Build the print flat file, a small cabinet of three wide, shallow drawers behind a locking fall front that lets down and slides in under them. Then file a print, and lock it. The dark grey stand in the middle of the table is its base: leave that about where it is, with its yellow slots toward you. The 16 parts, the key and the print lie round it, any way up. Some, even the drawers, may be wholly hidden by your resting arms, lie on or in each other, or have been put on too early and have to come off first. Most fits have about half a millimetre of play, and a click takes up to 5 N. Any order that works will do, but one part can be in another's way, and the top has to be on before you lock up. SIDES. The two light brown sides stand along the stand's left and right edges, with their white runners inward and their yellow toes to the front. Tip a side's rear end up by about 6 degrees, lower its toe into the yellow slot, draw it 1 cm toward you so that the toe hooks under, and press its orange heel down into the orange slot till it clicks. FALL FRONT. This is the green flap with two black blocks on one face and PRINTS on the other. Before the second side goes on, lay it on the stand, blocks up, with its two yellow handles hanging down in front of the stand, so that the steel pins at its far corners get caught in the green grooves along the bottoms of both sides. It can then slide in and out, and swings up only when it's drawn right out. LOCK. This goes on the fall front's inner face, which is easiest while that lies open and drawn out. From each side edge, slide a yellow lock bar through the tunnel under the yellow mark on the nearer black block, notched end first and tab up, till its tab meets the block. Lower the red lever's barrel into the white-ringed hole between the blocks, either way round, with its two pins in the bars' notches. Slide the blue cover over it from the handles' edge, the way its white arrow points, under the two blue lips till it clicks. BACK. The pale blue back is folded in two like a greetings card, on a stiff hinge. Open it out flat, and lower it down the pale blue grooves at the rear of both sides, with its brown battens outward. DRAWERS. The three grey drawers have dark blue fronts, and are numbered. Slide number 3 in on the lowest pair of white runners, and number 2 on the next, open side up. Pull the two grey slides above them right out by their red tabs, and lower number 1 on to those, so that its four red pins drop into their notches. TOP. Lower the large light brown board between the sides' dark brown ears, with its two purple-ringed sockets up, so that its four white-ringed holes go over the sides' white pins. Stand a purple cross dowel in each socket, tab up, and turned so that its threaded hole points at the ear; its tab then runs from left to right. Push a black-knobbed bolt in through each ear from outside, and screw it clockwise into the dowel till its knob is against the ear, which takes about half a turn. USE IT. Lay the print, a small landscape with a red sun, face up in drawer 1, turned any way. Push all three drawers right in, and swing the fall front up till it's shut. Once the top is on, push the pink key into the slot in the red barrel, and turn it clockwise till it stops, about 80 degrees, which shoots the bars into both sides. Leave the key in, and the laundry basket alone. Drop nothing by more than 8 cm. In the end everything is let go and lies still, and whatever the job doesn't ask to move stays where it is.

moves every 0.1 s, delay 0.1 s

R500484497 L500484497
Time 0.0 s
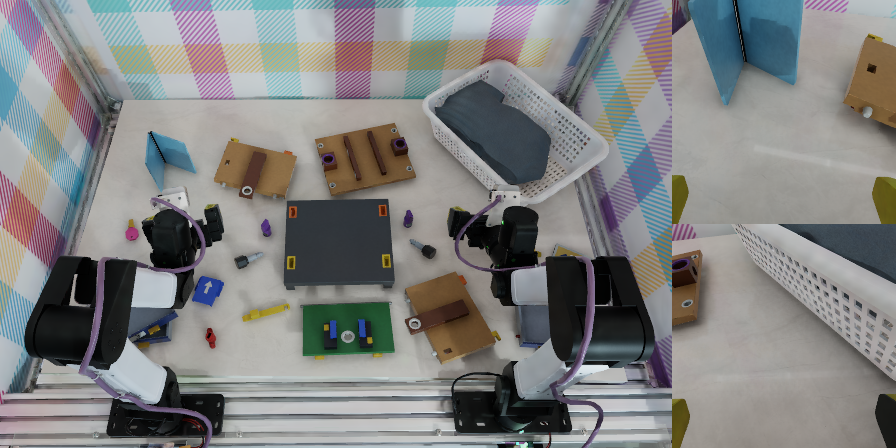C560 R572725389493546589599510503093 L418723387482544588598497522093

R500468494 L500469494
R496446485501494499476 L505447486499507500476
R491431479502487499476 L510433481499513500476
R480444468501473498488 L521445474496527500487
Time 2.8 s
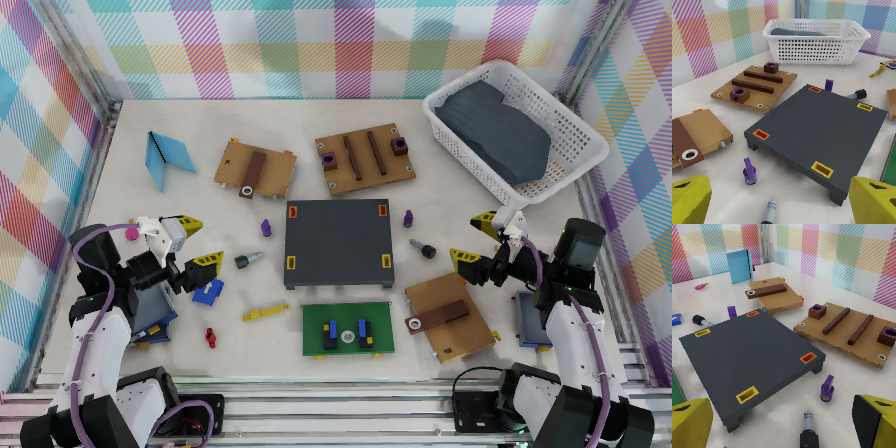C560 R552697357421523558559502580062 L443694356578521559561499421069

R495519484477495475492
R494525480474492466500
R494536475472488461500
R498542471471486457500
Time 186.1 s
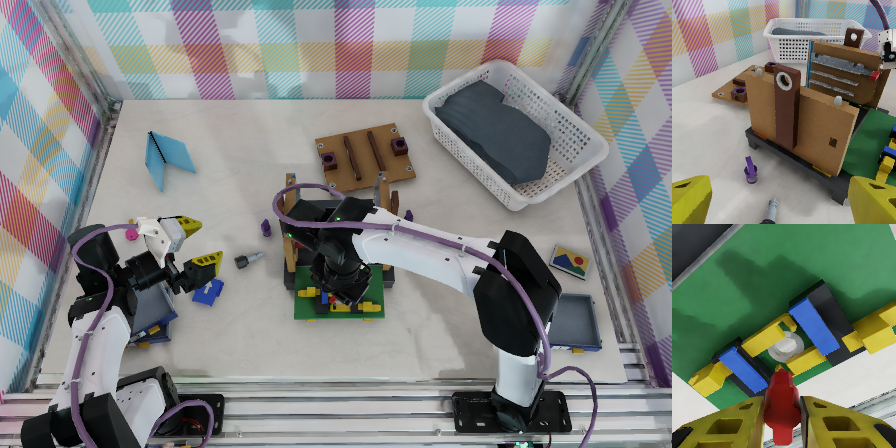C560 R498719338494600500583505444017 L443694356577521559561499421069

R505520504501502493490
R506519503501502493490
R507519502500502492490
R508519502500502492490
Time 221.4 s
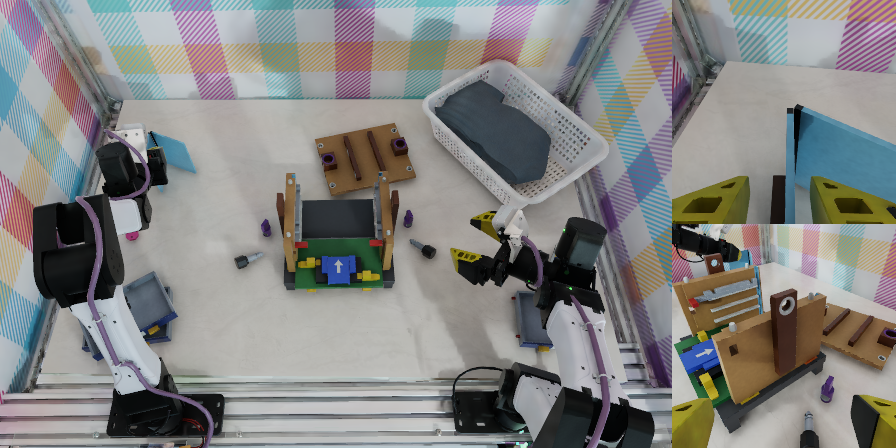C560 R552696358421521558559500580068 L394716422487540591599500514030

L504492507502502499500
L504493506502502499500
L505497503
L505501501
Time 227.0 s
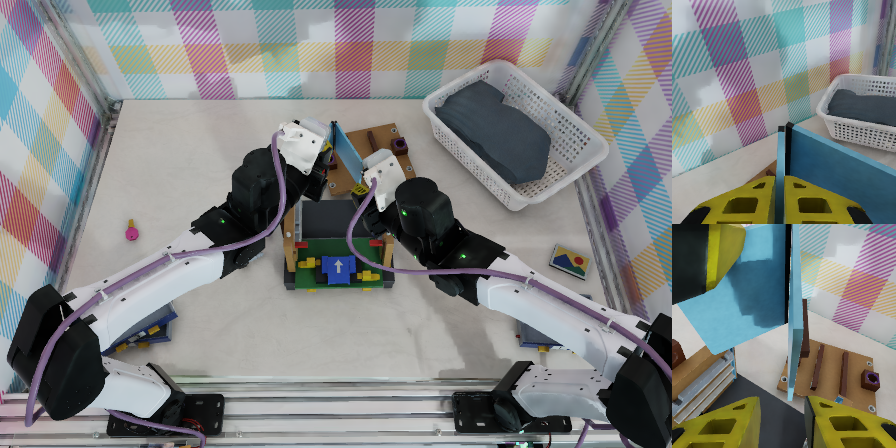C560 R510674373455532584585486551022 L492662385544517588588512453004

R500493503502501503500 L499495497
R500498501 L499496497
L500498498
hold
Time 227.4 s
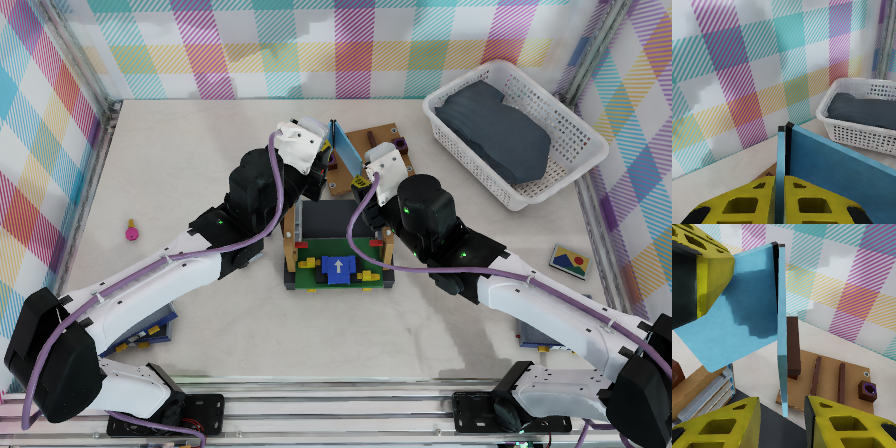C560 R510672374455529585586487550022 L492660385545515588588512453004

R501502500 L501503500
L500503500
R500502500 L500503500
R499502499 L500502500
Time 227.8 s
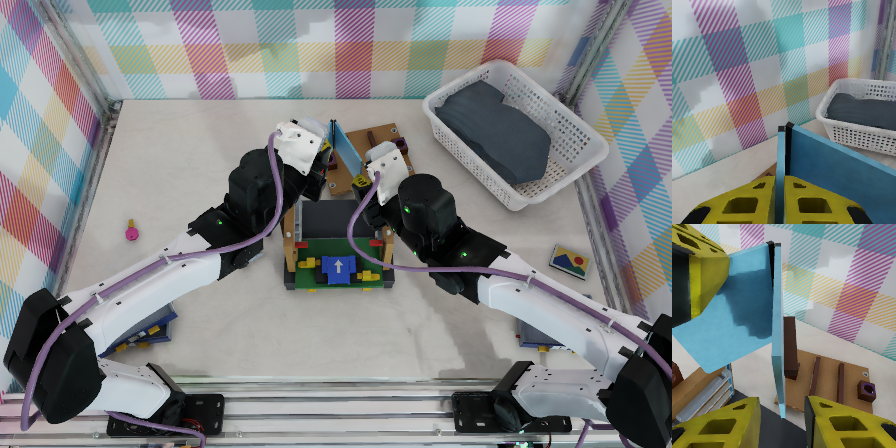C560 R511672374456529585586487549022 L492661385545516588588512453004

R499502499
R499502499
R499502499
R495503505
R493505510500500499500
R491504513
R492500512
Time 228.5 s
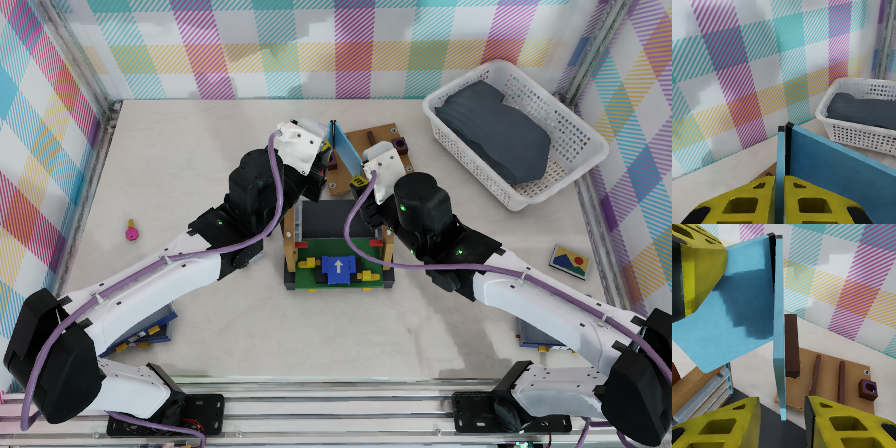C560 R509675376457531585586487549022 L492661385545516588588512453004

R494494509
R494493508
R494494508
R494497508
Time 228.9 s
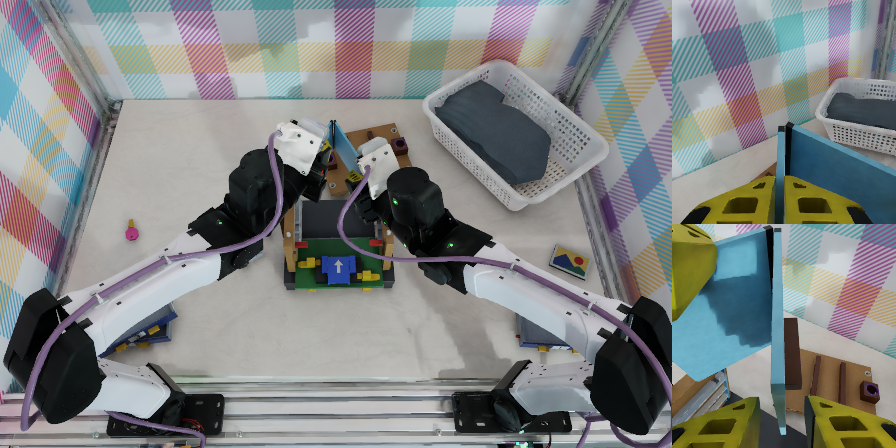C560 R508675379457530585587487548022 L492661385545516588588512453004

R494498509
R494497508
R495496505
R495495502
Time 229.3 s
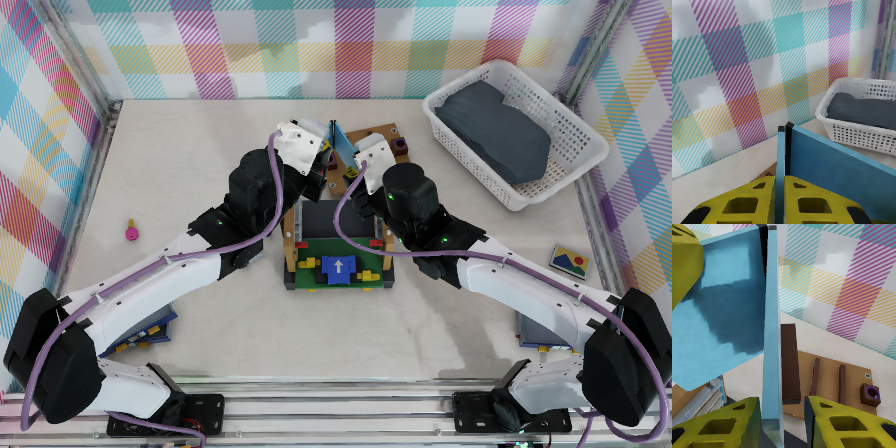C560 R507676381458531586587487547022 L492661385545516588588512453004

R496495501
R496495501
R496495501
R497496501
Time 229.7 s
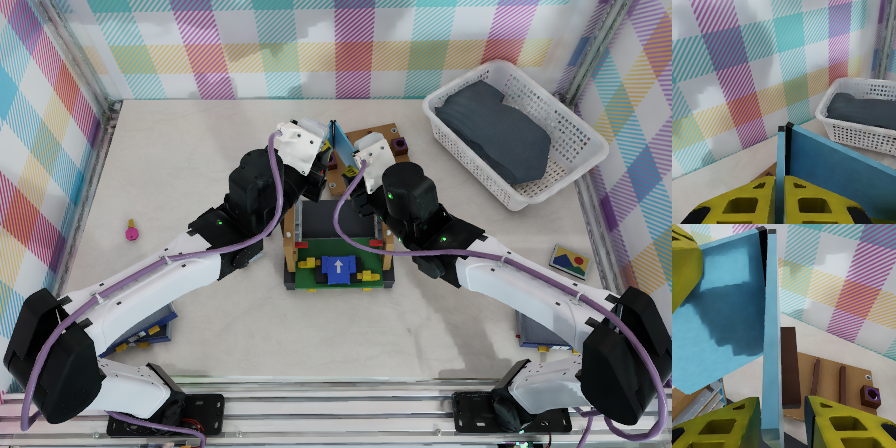C560 R507675381458530586587487547022 L492661385545516588588512453004

R497497500
R498499500
hold
hold
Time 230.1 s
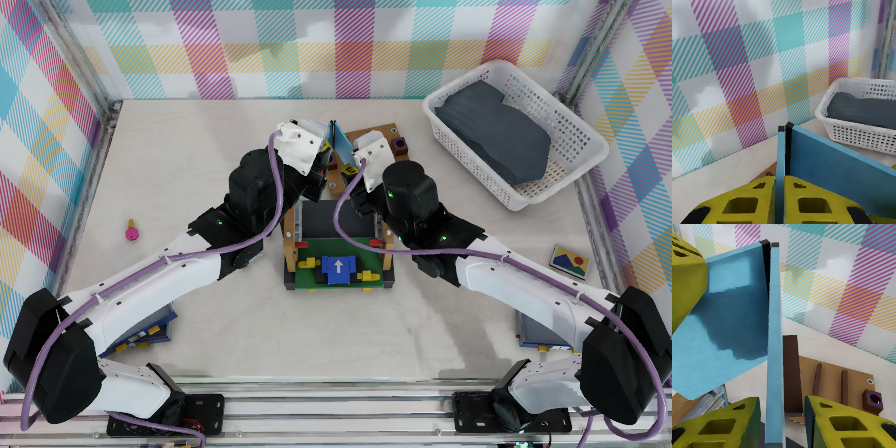C560 R506674382457529585587487548022 L492661385545516588588512453004

hold
hold
hold
R500500500500501500478
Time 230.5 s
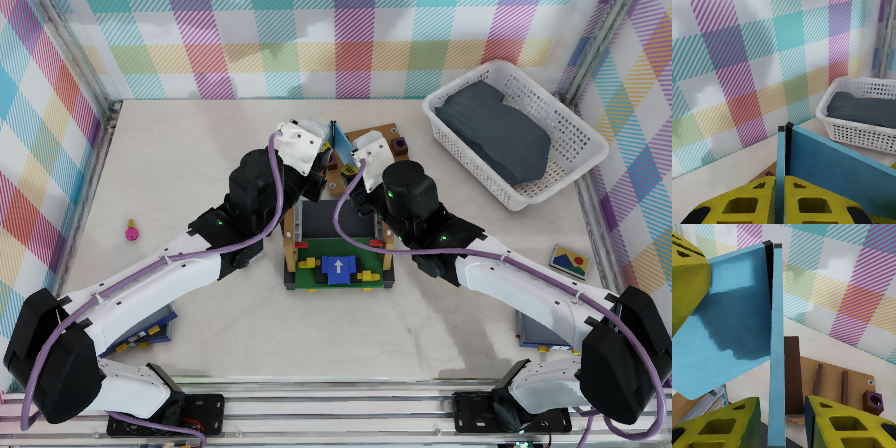C560 R506674382457529585586487549022 L492661385545516588588512453004

R500500499500501500478
R499499499500500500487
R499499499500500500487
R500499500500501500487
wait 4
R500499500500500500514
R501499500500500500509
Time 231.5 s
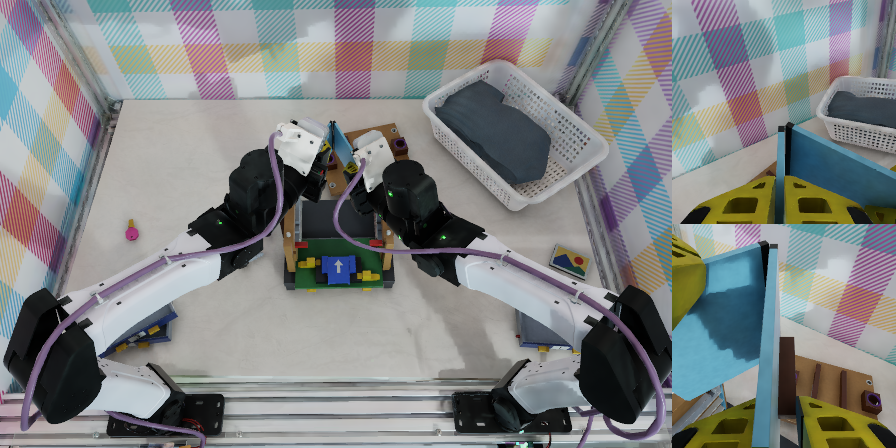C560 R507674382457529585587486548014 L491661385544516588588512454004

R501500500500500500507
R501503499
R501505499
R501505499
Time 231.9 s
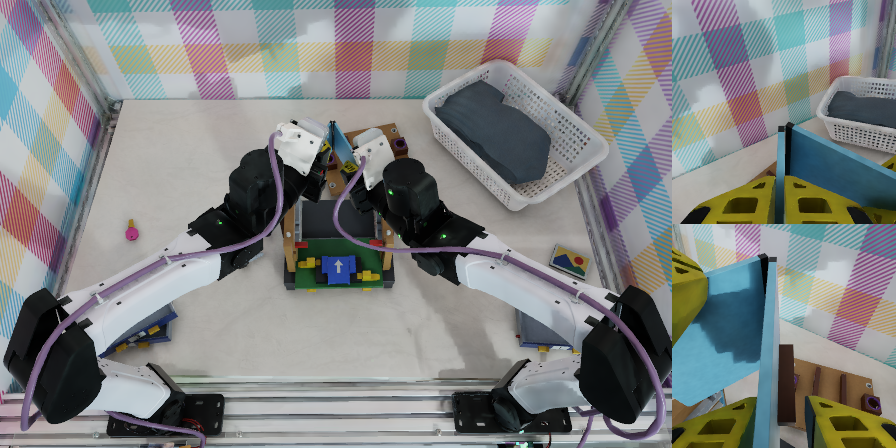C560 R506673382457528586587487548022 L491661385544516588588512454004

R501505499
R505502491
R508500485
R510499480
R512499480
R512501482
R512506485497502498500
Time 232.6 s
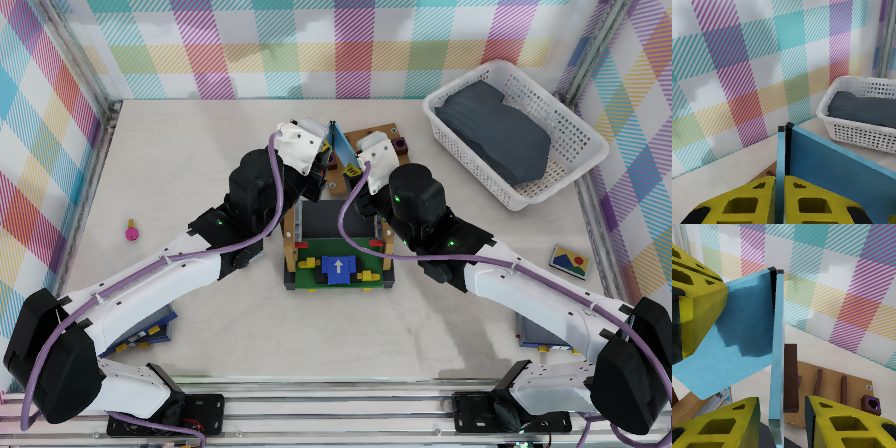C560 R508669378455525586586487549022 L491661385544516588588512454004

R511509486497502497500
R511509486497502497500
R511508487497502498500
R511507487497501498500
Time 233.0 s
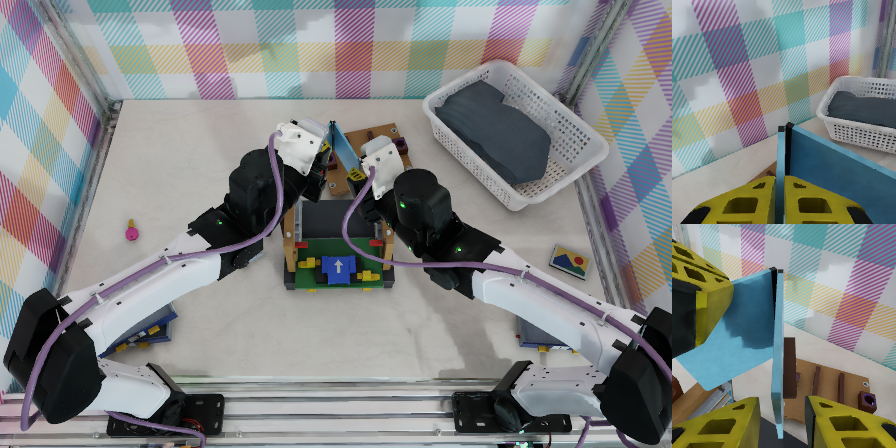C560 R509669375456526586586486549022 L491661385544516588588512454004

R510507488497501498500
R508509491497501498500
R507510492497501498500
R506511494497502498500
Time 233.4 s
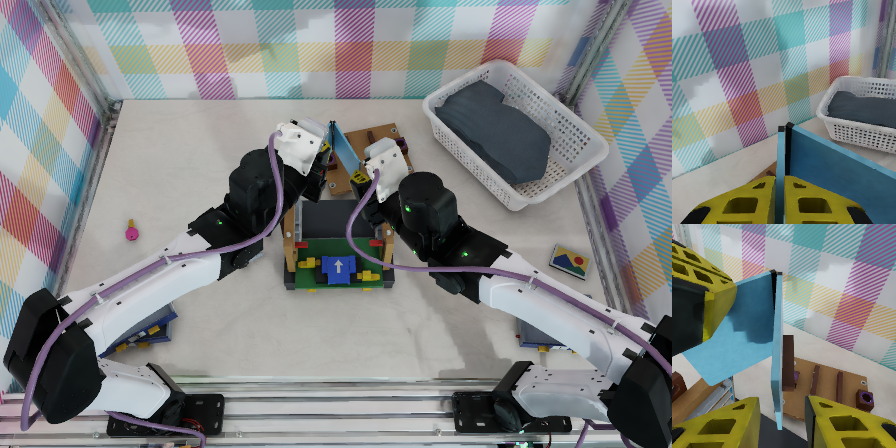C560 R510668374455526586586486549022 L491661385544516588588512454004

R506511494497502498500
R506510494497502498500
R507510495497501499500
R506508496497501499500
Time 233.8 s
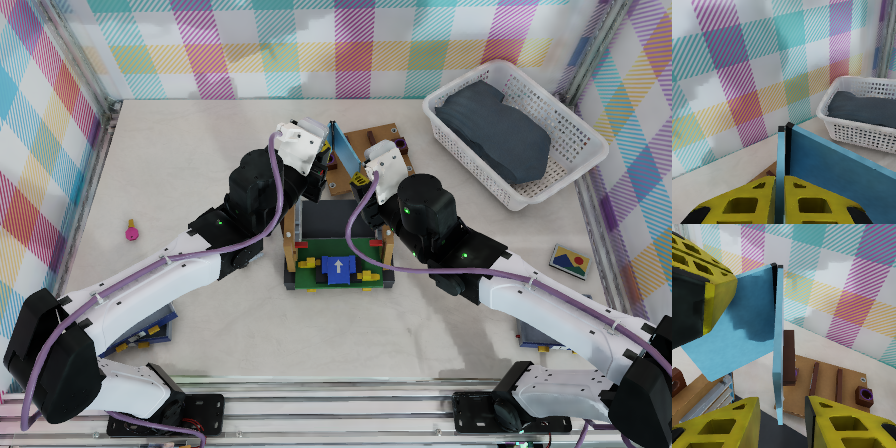C560 R510670373456528586586486549022 L491661385544516588588512454004

R504504497
R502501499
hold
hold
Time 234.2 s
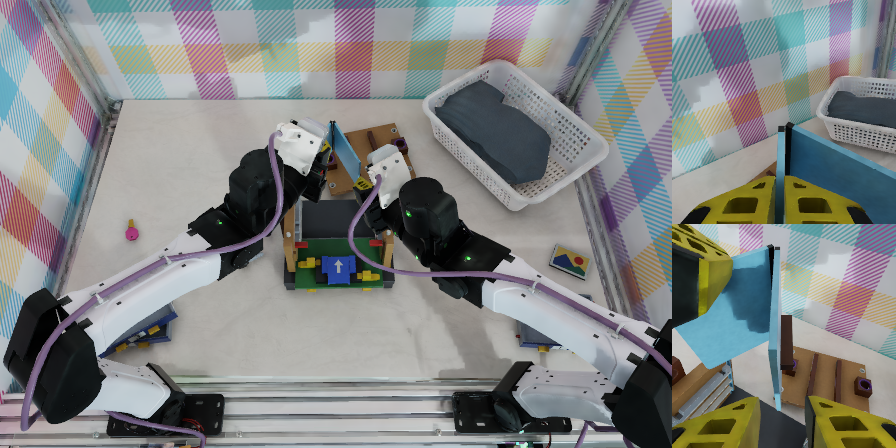C560 R511671372457530585587487548022 L491661385544516588588512454004

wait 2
R495502507
R491504512500501501500
R488506516
R485505518
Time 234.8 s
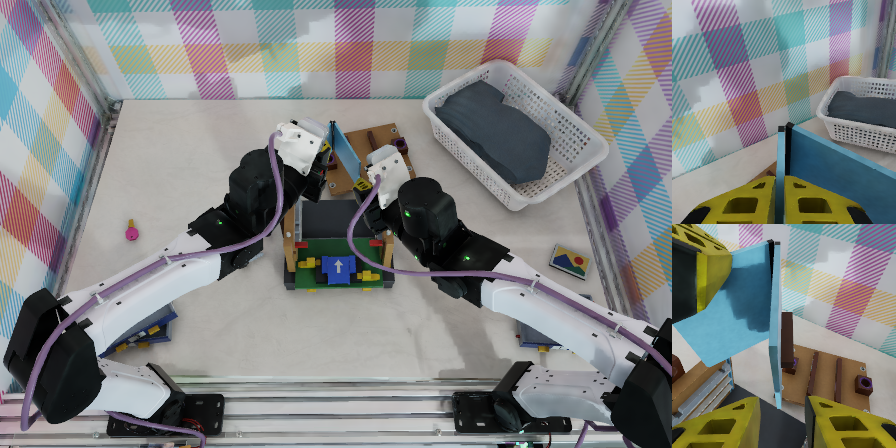C560 R511674373458532585586486548022 L491661385544516588588512454004

R487497517502501503500
R488489516504501505500
R489484516505501506500
R488483517505501505500
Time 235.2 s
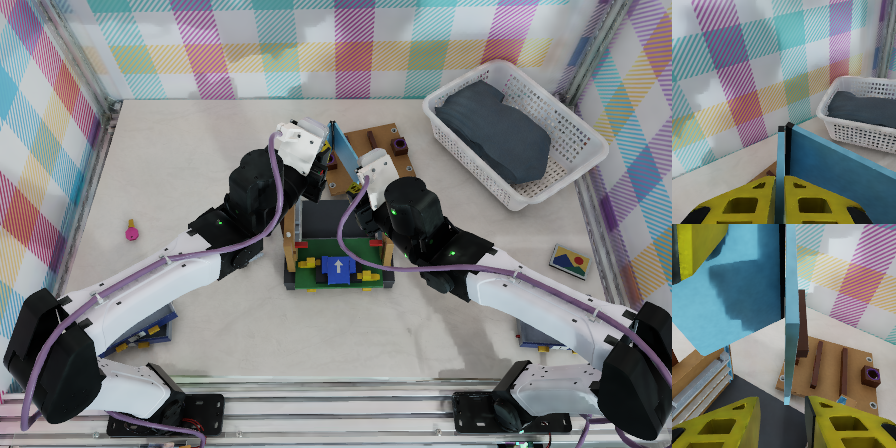C560 R509678375458535584586486549022 L491661385544516588588512454004

R489484518505501505500
R489485518505501505500
R491486517505501505500
R492485514505501504500
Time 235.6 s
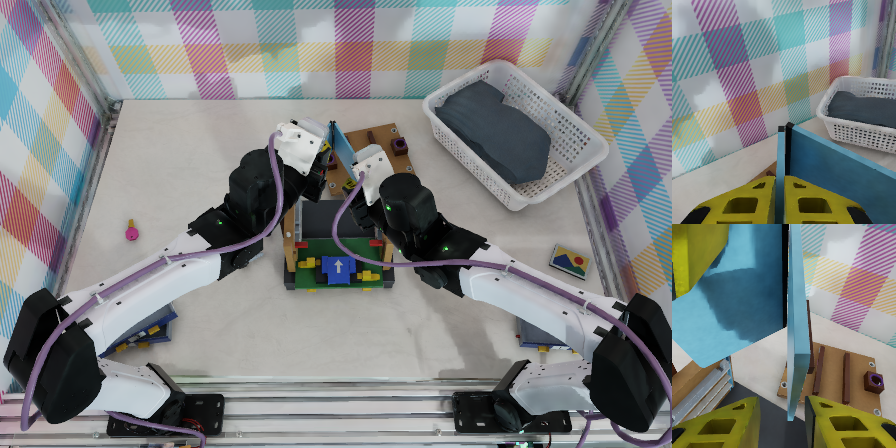C560 R507678377458534584587486548022 L491661385544516588588512454004

R493484512505500504500
R494483511505500504500
R494484511504500504500
R494485511504500504500
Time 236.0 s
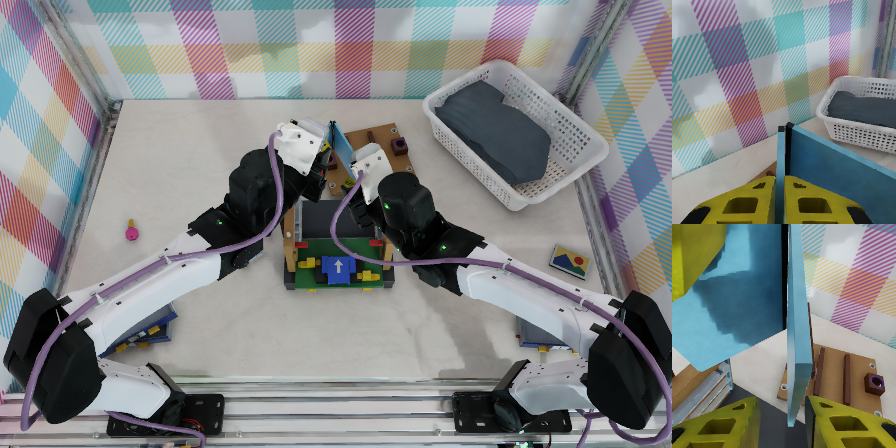C560 R507677378459533585587487548022 L491661385545516588588512453004

R495487509504500503500
R496493504502499502500
R497497502
R498499501
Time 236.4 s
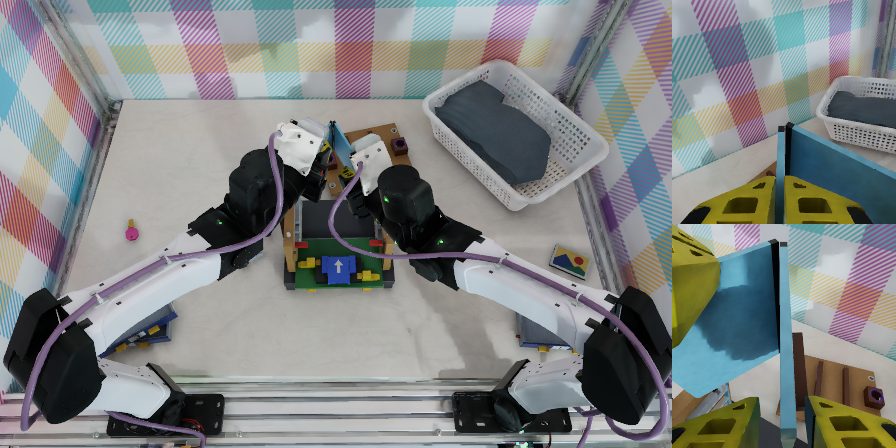C560 R506674380458529586588488547022 L491661385545516588588512453004

hold
R499502499
R499502499
R499502499
R499502499
R499502499
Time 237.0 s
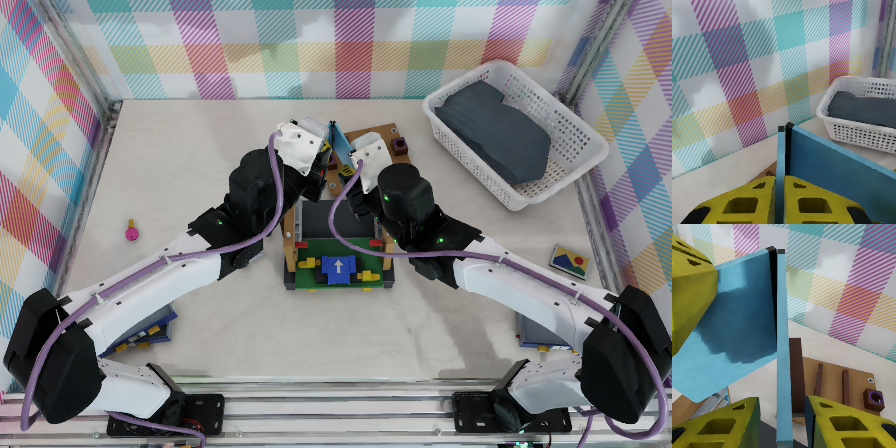C560 R505674381458529586588488547022 L491661385545516588588512453004

R500502499
R500502499
R500502499
R500502499500500499478
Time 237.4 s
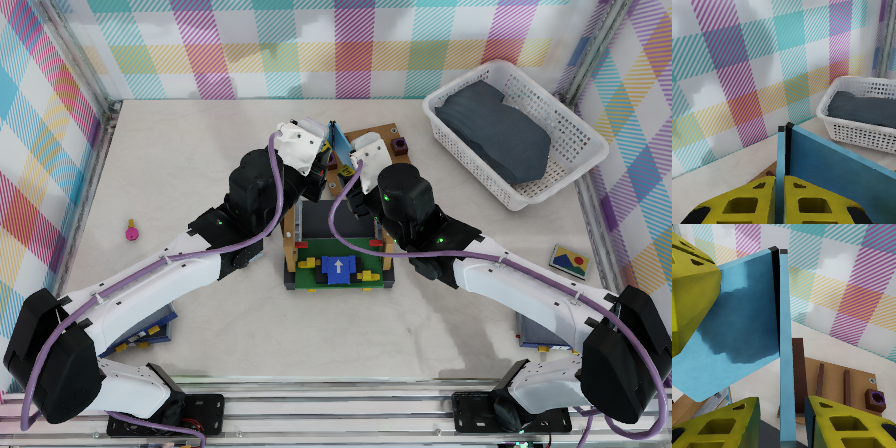C560 R505674381458529586587488547022 L491661385545516588588512453004

R500502499500500499478
R500502499500500500494
R500502499
R500502499
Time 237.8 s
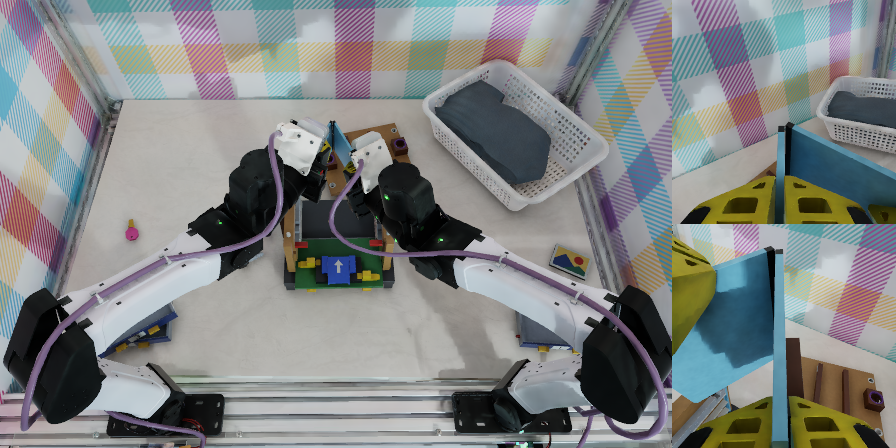C560 R506674381458529586588488546004 L491661385544516588588512454004

R500502499
R499502499
R500502499
R500502499
hold
R500502499
hold
hold
R500502499
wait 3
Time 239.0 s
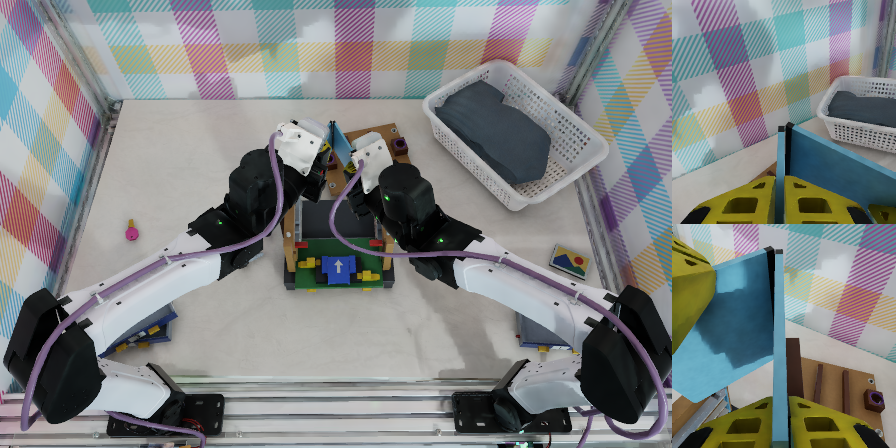C560 R506674381458528586588488546004 L491661385544516588588512453004

R504501502500493497497 L500501502500508502497
R508501504500487495497 L500502503500515504497
R509500505500480493497 L501502502500522506497
R510499504500477492497 L501500500499525507497
R510498503500476492497 L501499499499526507497
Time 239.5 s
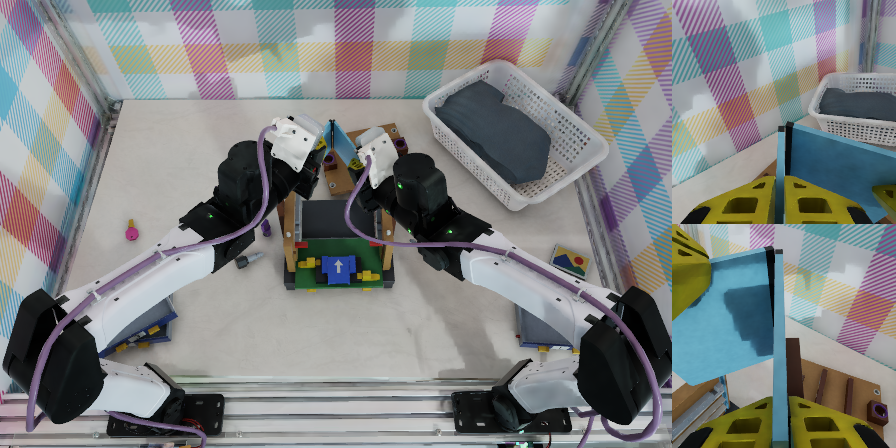C560 R507674384446529579579485560004 L490662387556518581579516441004

R509496502500476491497 L502498499499526507497
R508495503500476490497 L501498499499526506497
R506497505499476490497 L500500500498526506497
R503501506497475490497 L498504501497525507497
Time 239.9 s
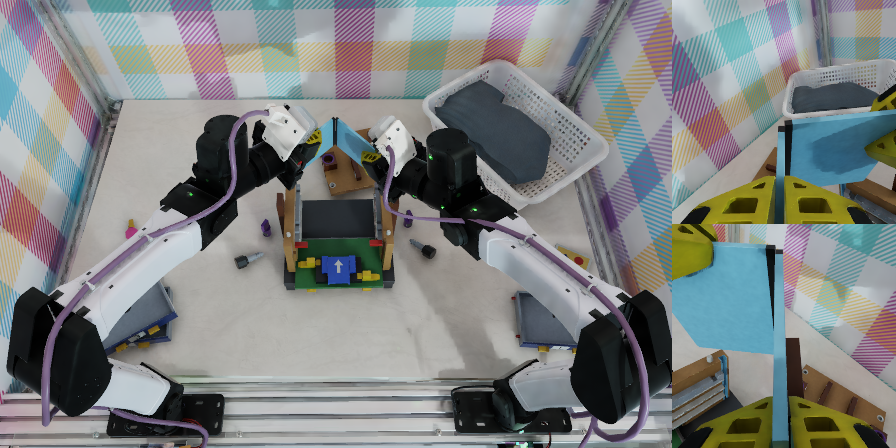C560 R511671387432531566562477575004 L490659388573520565561523424004

R503505505496475490497 L498508500495525507497
R502506503496474490497 L499509498495526508497
R502507502495474490497 L499510495495527508497
R502508501495473490497 L499512494494527508497
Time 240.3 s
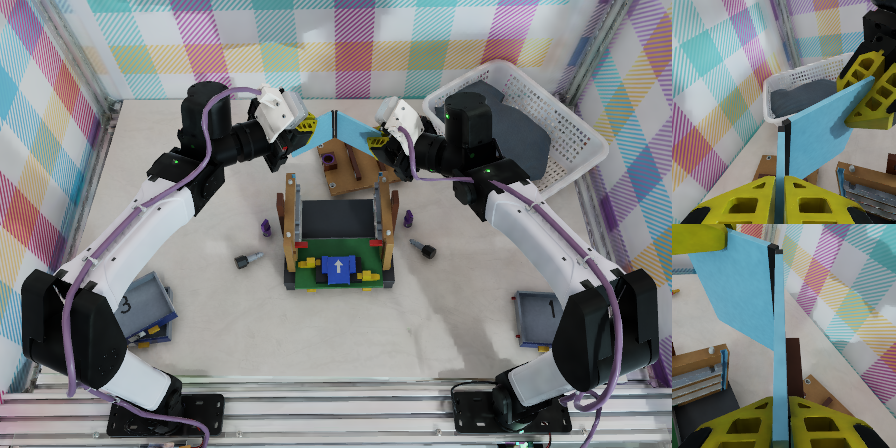C560 R513669393421535551543472586004 L489657392584525548542527413004

R501511499494473490497 L500514492493528509497
R500514493493480492497 L501516489493522507497
R499516491493481492497 L501518487492521506497
R500516490492482492497 L501519485491519506497
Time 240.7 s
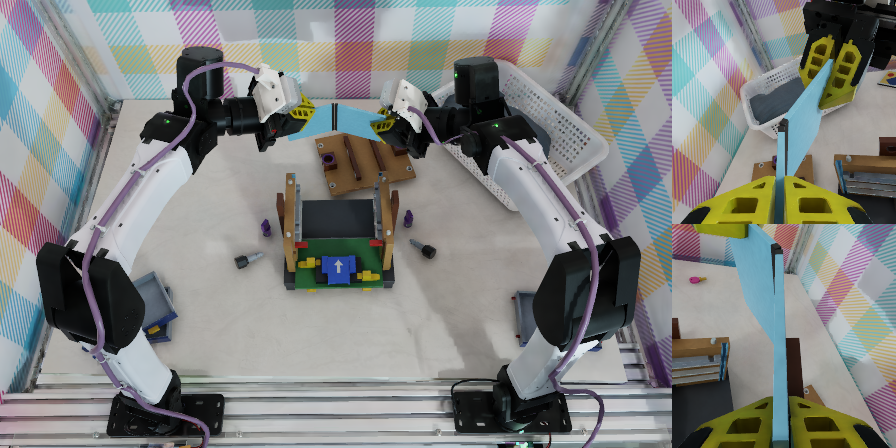C560 R514667396415540535524469592004 L489656394590530532522530407004

R500512495493482492497 L500515489492519506497
R500514494492482492497 L500516488491519506497
R500516491491482492497 L500518486490520506497
R499517490490482491497 L500519485489520506497
